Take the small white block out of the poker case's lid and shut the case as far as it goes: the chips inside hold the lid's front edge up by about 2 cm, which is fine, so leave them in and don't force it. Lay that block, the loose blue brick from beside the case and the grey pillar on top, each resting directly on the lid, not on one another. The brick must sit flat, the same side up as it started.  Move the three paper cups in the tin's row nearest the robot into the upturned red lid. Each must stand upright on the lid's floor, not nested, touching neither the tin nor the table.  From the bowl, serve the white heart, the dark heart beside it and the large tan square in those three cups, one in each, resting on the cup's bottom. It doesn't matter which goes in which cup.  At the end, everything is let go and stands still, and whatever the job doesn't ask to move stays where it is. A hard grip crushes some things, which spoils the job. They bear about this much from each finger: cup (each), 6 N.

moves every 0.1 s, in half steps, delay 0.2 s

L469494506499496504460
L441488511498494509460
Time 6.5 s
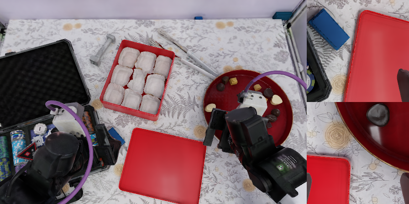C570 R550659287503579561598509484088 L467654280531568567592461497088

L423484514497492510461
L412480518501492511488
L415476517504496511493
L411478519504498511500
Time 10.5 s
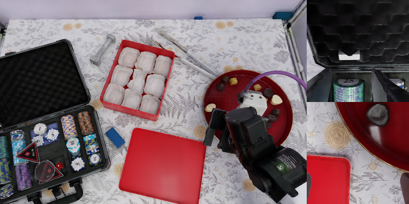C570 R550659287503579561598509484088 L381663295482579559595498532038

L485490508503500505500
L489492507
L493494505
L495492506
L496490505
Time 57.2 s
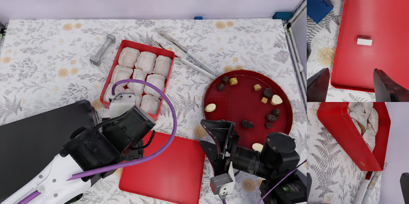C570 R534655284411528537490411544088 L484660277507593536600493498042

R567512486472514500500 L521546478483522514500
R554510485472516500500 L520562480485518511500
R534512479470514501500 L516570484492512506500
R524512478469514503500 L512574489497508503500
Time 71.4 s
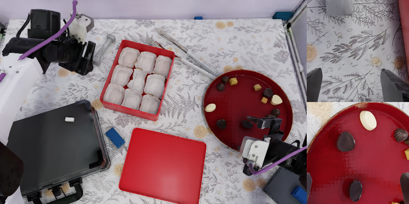C570 R562657286437557552520447582088 L445666347529581550588498452056

L502502551513502497500
L500500550515502497500
L500502547513502497500
L501504540513502497500
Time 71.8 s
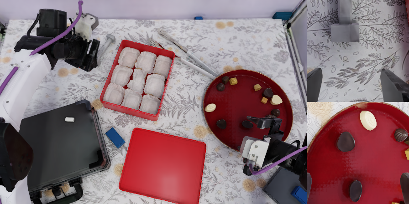C570 R562657286437557552520447582088 L446672353530581551587498451056

L501498540513500497500
L500494537513500497500
L500492537513500497500
L500494537510500498500
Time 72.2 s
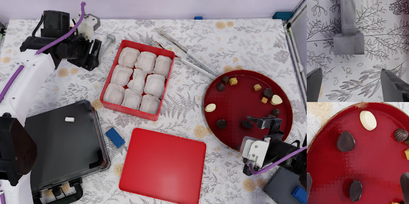C570 R562657286437557552520447582088 L446675356530580551587498451056

L502494535510500498500
L500488531510500498500
L498486524510500498500
L499480523510500498500
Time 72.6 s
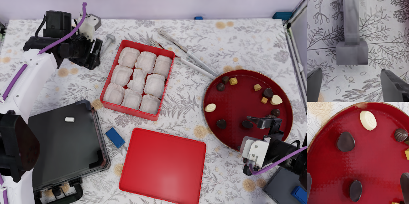C570 R562657286437557552520447582088 L447678358531580552587498451056

L499480523510500498500
L499480523510500498500
L499480523510500498500
L499482520510500498500
L498486514507500498500
L498494509
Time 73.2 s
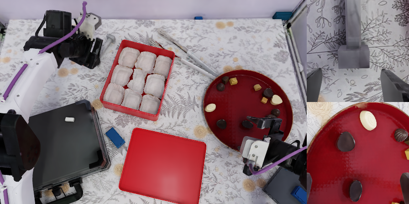C570 R562657286437557552520447582088 L447677359531579553587499451056

L497496503
hold
hold
L500504497
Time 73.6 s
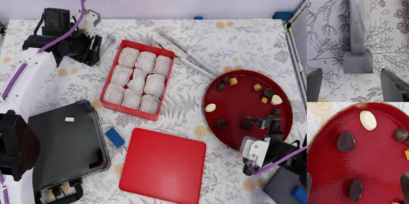C570 R562657286437557552520447582088 L447675361531577556587500451056

L500504497
L500504497
L500504497
L500504497
L500504497
L500504497
L500504497
L500504497
L500504497
L500504497
L500504497
hold
L505516494
L509526489499496502500
L509526489
L510520498
L509504511506496499500
L508504515507496501500
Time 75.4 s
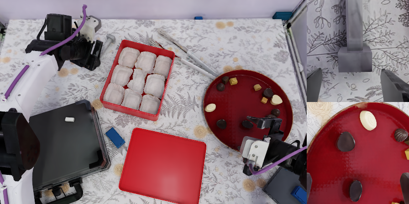C570 R562657286437557552520447582088 L446681359531579553587498451056

L508512509
L509520505
L507526504
L507528504
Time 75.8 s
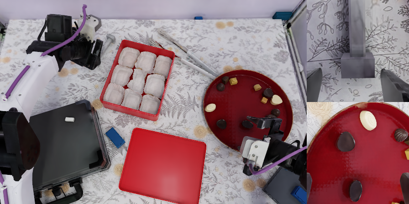C570 R562657286437557552520447582088 L446680361531577556587500451056

L509522502
L507514501
L507506501
L507504501
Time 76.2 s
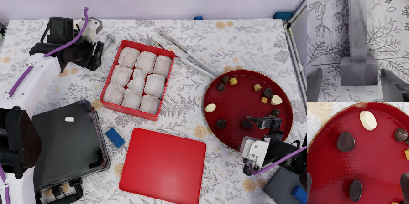C570 R562657286437557552520447582088 L446684361531577555587500451056

L507504501
L508504499
L508504499
L507504498
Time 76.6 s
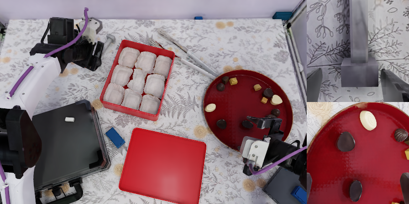C570 R562657286437557552520447582088 L446684361531577556587500452056

L506502499
hold
hold
hold
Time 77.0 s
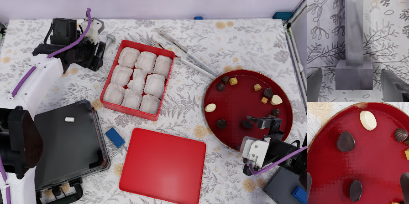C570 R562657286437557552520447582088 L448684361530577556588500453056

hold
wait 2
L500498500500500500467
L500498500500500500467
L500498500500500500476
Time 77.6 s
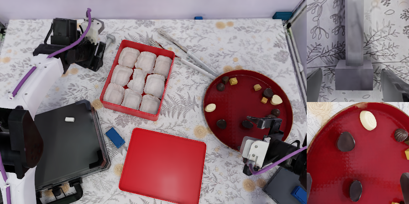C570 R562657286437557552520447582088 L448685361530577556588500453052

L498500499500500500491
L498498499500500500492
L498500499500500500492
hold
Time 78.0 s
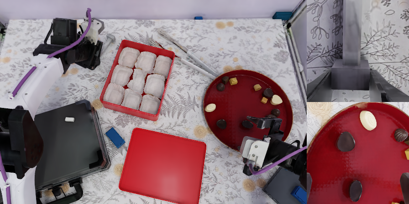C570 R562657286437557552520447582088 L448685361530577556588500453032

hold
L497478495
L495456491
L493420468
L491382445
L486352420
L488362443507502498490
L483358442510502498490
L477380428507502498490
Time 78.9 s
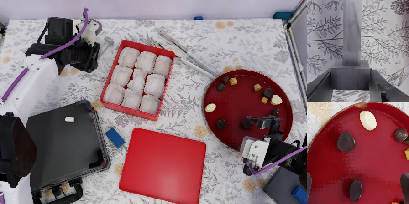C570 R562657286437557552520447582088 L447676354529579553588499453032

L468398398
L463406391498498499490
L463406401501494498490
L464416412504492498490
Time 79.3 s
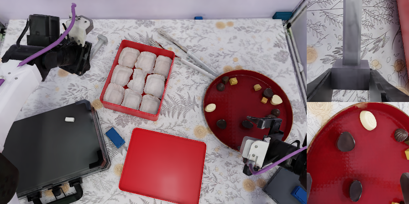C570 R562657286437557552520447582088 L444663343529579554589499454032

L465438411501490498490
L460456407498488499490
L456462406497486497490
L455464407500484497490
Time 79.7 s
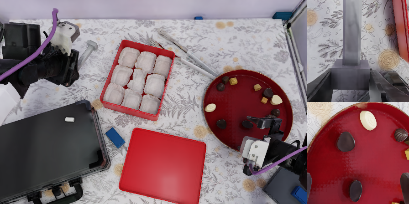C570 R562657286437557552520447582088 L440653330528578556590499456032

L454466409501484498490
L455472407501484498490
L454476409500484500490
L454480409498484499490
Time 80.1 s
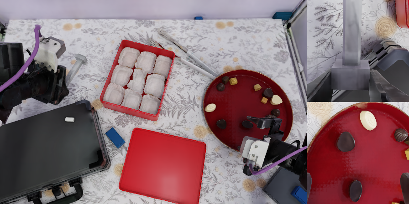C570 R562657286437557552520447582088 L434651316525579556592498462032

L455484407498484499490
L456488406498486499490
L459490403498486499490
L460490404498488499490
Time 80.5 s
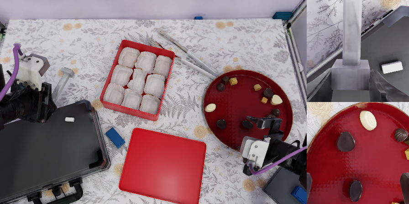C570 R562657286437557552520447582088 L428649303521579557595498468032

L462492405496488499490
L463494404496490499490
L466496404494492498490
L468498401494494498490
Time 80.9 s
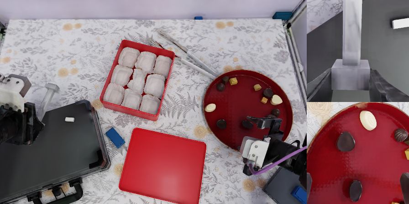C570 R562657286437557552520447582088 L421648290516579559597498477032

L473498402494496498490
L478502408495498496490
L488504424495502496490
L497518445494504495490
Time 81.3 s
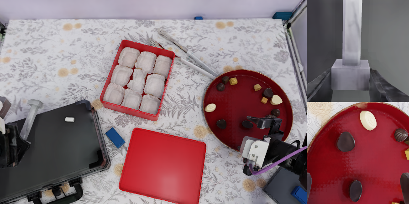C570 R562657286437557552520447582088 L414647277511579560599498486032

L505528463495508496490
L507536472495508496490
L506530477497506497490
L502518486501506498490
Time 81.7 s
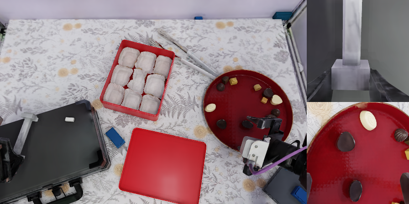C570 R562657286437557552520447582088 L412650269510581558599496488032

L499510492506506499490
L499510494506506499490
L501510496506506499490
L501508498506506499490
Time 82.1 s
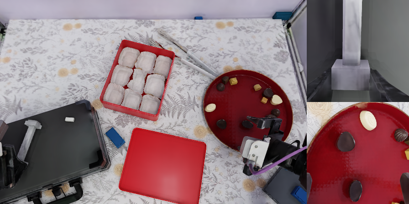C570 R562657286437557552520447582088 L412655266511582556599495488032

L500504500506504499490
L502498501508504499490
L502498501506504499490
L503496500506504499490
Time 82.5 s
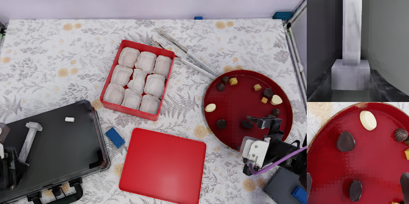C570 R562657286437557552520447582088 L412657265511582556599495488032

L502496501504504498490
L502496501504504498490
L502496501503504500490
L504498501
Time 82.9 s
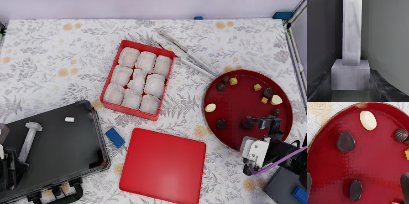C570 R562657286437557552520447582088 L412657265511582557599495488032

L504498501
hold
hold
hold
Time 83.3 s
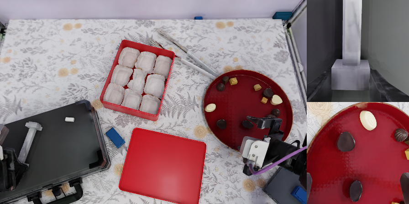C570 R562657286437557552520447582088 L412656265512581557599495487032

hold
L500500500500500500540
L500500500500500500540
L500500500500500500540
L500500500500500500516
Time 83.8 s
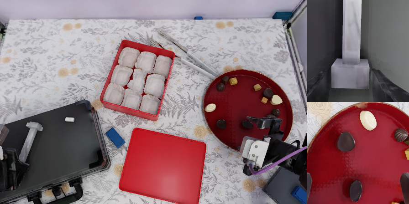C570 R562657286437557552520447582088 L412656265512581558599495486053

L500500500500500500512
L500500500500500500505
hold
hold
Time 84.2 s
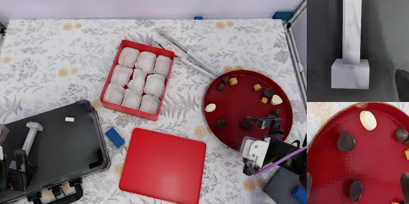C570 R562657286437557552520447582088 L412656265512581558599495486084

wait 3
L499480494
L499462489
L500444482
L501428480
L528438492496508505500
L554454504488518508500
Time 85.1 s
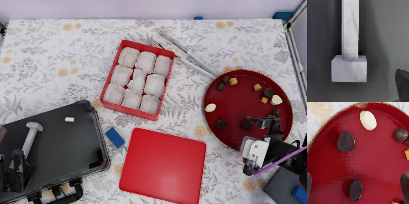C570 R562657286437557552520447582088 L412652265512580558599496485084

L557474506485518508500
L557488513481512513500
L547498519480506517500
L552498522482506519500
